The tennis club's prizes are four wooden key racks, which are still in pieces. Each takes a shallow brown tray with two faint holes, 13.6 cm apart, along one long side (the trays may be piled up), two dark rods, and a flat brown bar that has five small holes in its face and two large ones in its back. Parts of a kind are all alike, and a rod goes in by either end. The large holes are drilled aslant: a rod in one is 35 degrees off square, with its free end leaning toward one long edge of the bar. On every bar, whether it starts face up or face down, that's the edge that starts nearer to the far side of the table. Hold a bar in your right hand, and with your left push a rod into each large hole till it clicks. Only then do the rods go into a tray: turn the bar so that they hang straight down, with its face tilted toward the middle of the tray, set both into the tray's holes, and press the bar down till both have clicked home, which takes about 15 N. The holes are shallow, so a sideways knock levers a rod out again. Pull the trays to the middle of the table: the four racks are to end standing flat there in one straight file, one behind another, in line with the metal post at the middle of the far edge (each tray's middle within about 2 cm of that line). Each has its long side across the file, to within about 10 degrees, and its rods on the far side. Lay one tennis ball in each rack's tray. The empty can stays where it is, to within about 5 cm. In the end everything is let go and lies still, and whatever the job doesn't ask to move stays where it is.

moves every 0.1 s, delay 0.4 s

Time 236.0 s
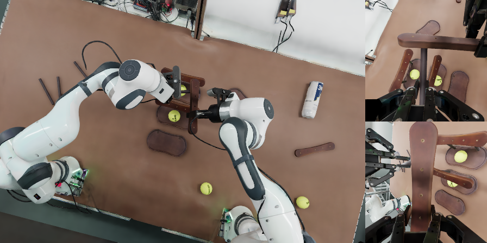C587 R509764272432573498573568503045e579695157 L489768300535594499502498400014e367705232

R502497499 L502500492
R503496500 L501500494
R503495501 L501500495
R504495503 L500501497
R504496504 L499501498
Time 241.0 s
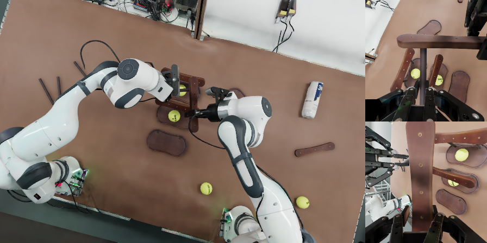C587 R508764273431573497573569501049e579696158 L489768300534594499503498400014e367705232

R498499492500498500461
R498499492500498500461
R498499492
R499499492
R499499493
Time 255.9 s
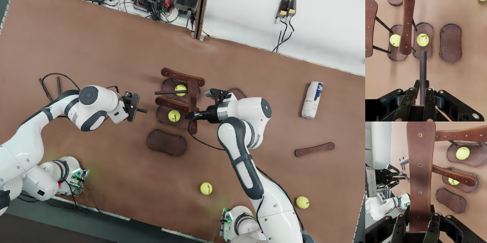C587 R508764271431573496573569502039e579695157 L441793282523597499478505403014e340691208

L571471484495489496490
L568476493496491497490
L565480500497493499490
L555486507499495500490
L547490511500496501490
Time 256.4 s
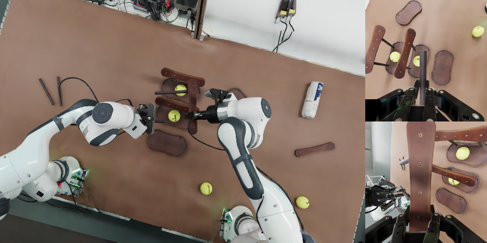C587 R508764271431573496573569502039e579695157 L464778266530595499495501400014e343692207

L534496514500497501490
L523499514500497501490
L516500514501497501490
L512500514501497501490
L510500513502497501490
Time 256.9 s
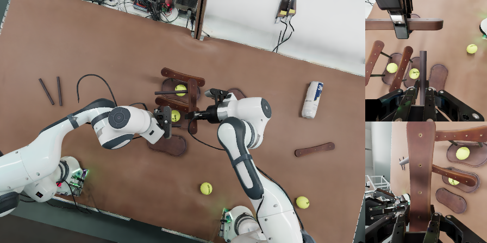C587 R508764271431573496573569502039e579695157 L481770261533594497500497400014e350694213

L510500513502497501490
L510500511
L509501507
L506501503
L503500500
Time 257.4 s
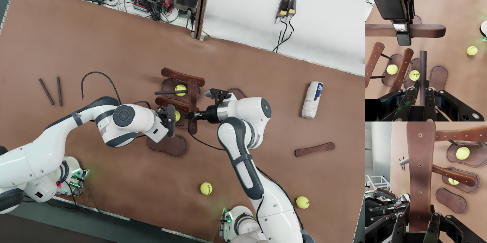C587 R508764271431573496573569502039e579695157 L484770263532595497501497400014e353695216

hold
L498498499
L497498499
L496499499
L496499499
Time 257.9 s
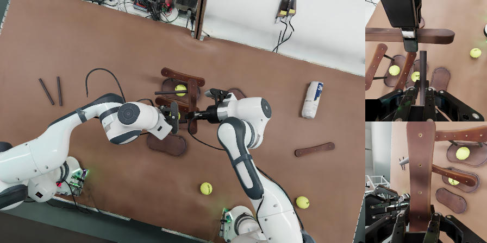C587 R508764271431573496573569502039e579695157 L487771265532595498503497400014e356696218

L496499499
L496499500
L496499500
L497500500
L497501500
L497501500
L497502500
L498501500
hold
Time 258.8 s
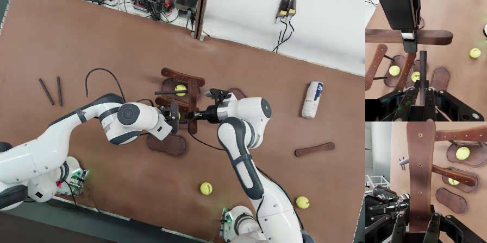C587 R508764271431573496573569502039e579695157 L487770265532595499503498400014e356696218

hold
hold
L501500502
L501500502
L504497501499500501490
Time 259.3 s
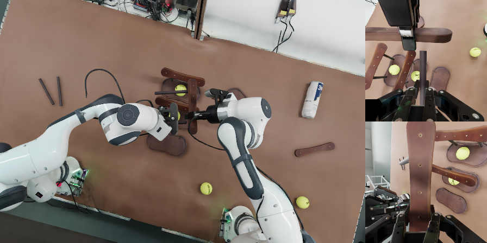C587 R508764271431573496573569502039e579695157 L486770264531595499502498400014e355696218

L508495500499500503490
L512494500499500503490
L517493500499500503490
L522495499
L525498498
L524501498
L523501499
L518500499
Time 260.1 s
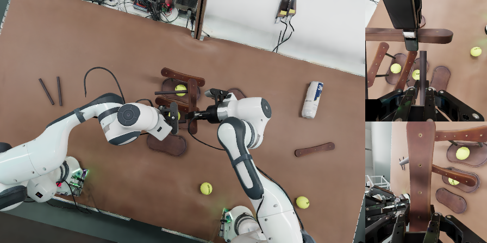C587 R508764271431573496573569502039e579695157 L486768265530595500504499400014e356696218

L514498499
L510495498
L506493498
L505492498
L505491498
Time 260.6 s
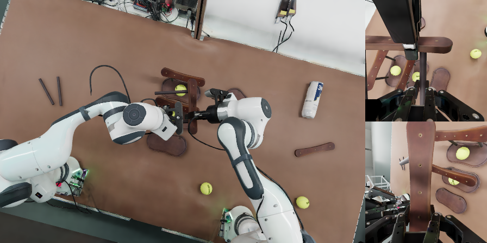C587 R508764271431573496573569502039e579695157 L490767265529596499504498400014e359697220

L507492499
L508492499
L511494499
L515496499
L515496499
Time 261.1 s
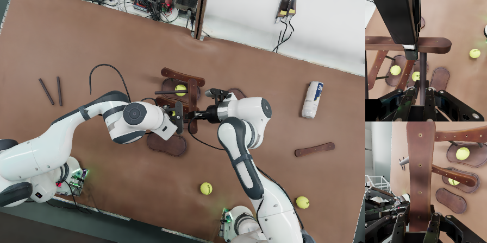C587 R508764271431573497572569503039e579695157 L489766265529596499503498400014e359697221

L516498499
L517500499
L517500499
L517500499
L516500499
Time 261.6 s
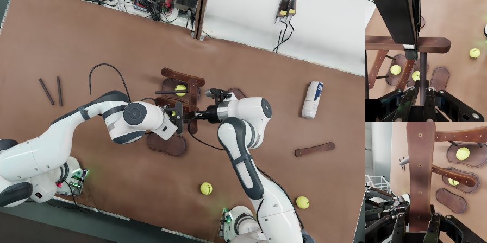C587 R508764271431573497572569503039e579695157 L489766265528596499503498400014e359697221

L516499499
L515498499
L512496499
L507496500
L502497501
L500497500
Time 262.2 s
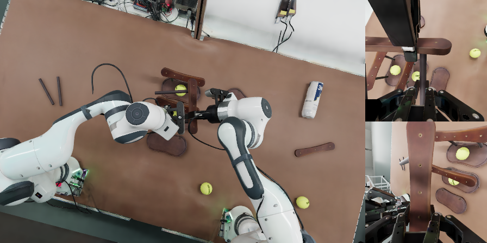C587 R508764271431573496573569502039e579695157 L491767265528596498503497400014e360698222

R499499499 L500497500
R499499499 L500497500
R499499499 L500497500
R499499499 L500497500
R491499497499499501490 L509493499500500497490
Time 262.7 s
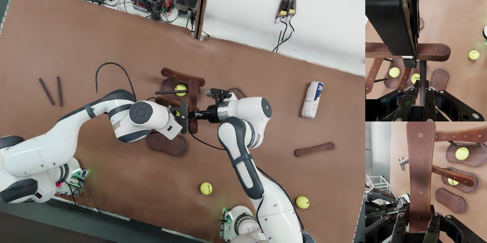C587 R508764271432573496573569502039e579695157 L494767265528596498503497400014e362699223

R484500495 L517490498500500495490
R483500496 L517490498500500494490
R485501497 L516491499500500495490
R485501497 L516491499500500495490
R485501497 L516492499500500495490
R485501497 L516492499500500495490
R485501497 L516492499500500495490
R485501497 L516492499500500495490
R491501498 L510495500500500496490
R496500499 L505497501500500498490
R498500500 L502498501
R499500500 L498499501500500500490
R499500500500500500490 L495500501
R500500500 L492500501
L491501501500500501490
L494500501
L497500501
L498499501
L499499501
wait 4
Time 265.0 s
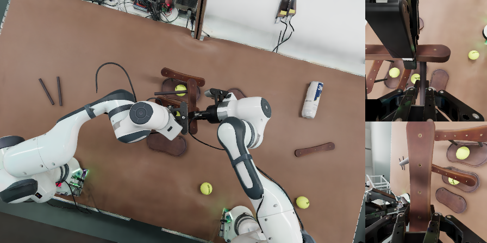C587 R508764271431573496573569503039e579695157 L494766264528596498503497400014e362699223

R499497501 L497501502
R497493501 L494503502500500502490
R495495503500500500514 L494503502
R494496505500500500506 L494503502
R494499510499499500506 L496504502
R494501515 L497505501
R496501523498498500500 L497507500
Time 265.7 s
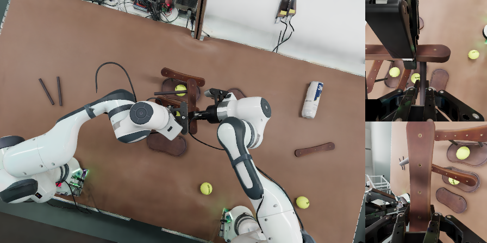C587 R507763271431573496573569502039e579695158 L493765264527596498503497400014e362700223

R496499529498497500500 L498506499
R498497533498497500500 L499506497499501500490
R499496536498497500500 L500505495
R501495534 L501505495
R502494531499498499500 L501505495
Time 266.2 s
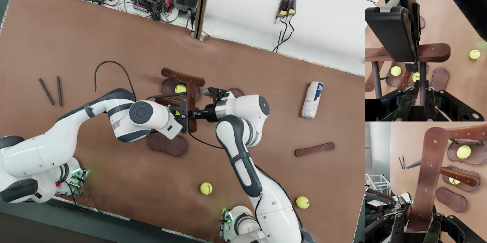C587 R506764271432573494573569502045e578696159 L493765266527596499503497400014e363700223

R503494524 L501505495
R504493519 L501504495
R504494514 L501503496
R504495511 L500501497
R505497509500500499460
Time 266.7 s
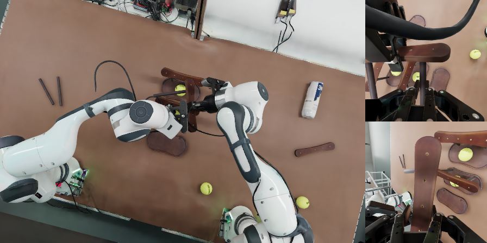C587 R505764279431572489572569502045e577701170 L493765266526596499504498400014e363700223

R506499509500500499460
R506499509500500499460
R503499508501500499463
R503498508501500499463
R503498509501500499463
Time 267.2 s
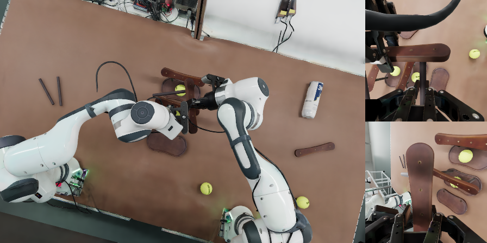C587 R506763281431572488572569502041e576702172 L493766265526596498503497400014e363700224

R503498509
R503498509
R503498509
R503499508 L498500499
R502499506 L498500497
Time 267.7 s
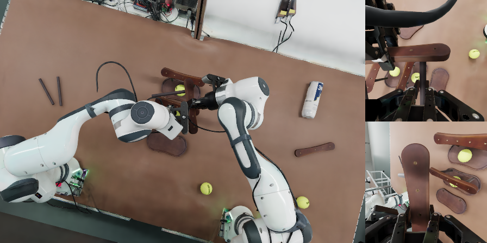C587 R506763281432572488572569502037e576702173 L493766265527596498503497400014e363700224

R503499505 L498500496
R503500504 L498500495
R503500504 L498500495
R503500504 L498501495
R503500504 L498501495
